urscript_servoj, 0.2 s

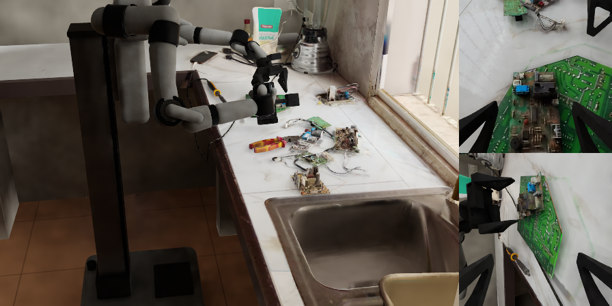R joints 1 29 -5 -108 106 68 16, 472 -57 70, 24 88 -41, 5 -43 -90, 89. L joints -14 45 -22 -109 12 22 -55, 535 92 58, 21 -75 -62, -97 -26 -1, 81. Torso joints 703. Base. Camera 80 -1849 814, 13 88 -45, 99 -15 0
servoj([0.0163, 0.5125, -0.0797, -1.8820, 1.8522, 1.1906, 0.2802]) # right
rq_move(2) # right
servoj([-0.2374, 0.7895, -0.3910, -1.8954, 0.2097, 0.3833, -0.9609]) # left
rq_move(24) # left
set_torso([0.703])
set_base([0.000, 0.000, 0.0000])

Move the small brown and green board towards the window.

rq_move(3) # right
servoj([-0.2364, 0.7840, -0.3934, -1.8883, 0.2059, 0.3802, -0.9606]) # left
rq_move(19) # left
set_base([0.000, 0.000, 0.0007])
